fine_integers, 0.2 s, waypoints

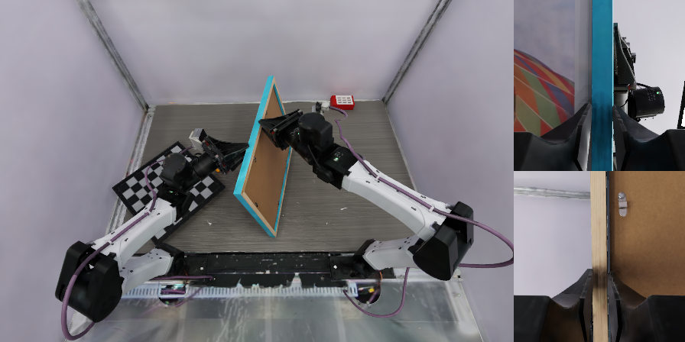R 344 4 322, 85 48 -22, -9 -29 -95, 15. L 269 62 309, 60 -79 12, 6 19 98, 20. Camera -116 16 856, 50 2 -87, 0 -100 -2
34393,416,32246,-17211,7786,-8926,1452,26913,6169,30939,13431,5832,3976,2003

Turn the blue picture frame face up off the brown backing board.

35808,3961,35494,-16297,8144,-8968,0,27399,9649,32630,13306,5882,3840,0
